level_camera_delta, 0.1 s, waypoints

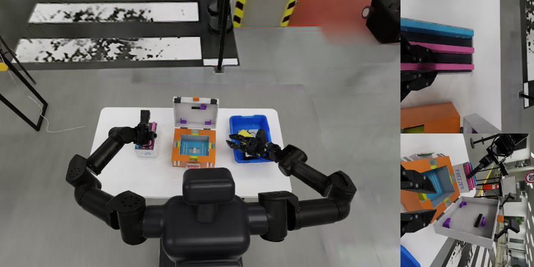R 180 1121 590, -81 34 47, 51 3 86, 31. L -255 1211 659, 2 88 47, 100 0 -4, 12. Camera 1339, 2 87 49, 100 -2 0

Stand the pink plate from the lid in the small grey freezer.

R500501499501501501500 L499504498499500500515
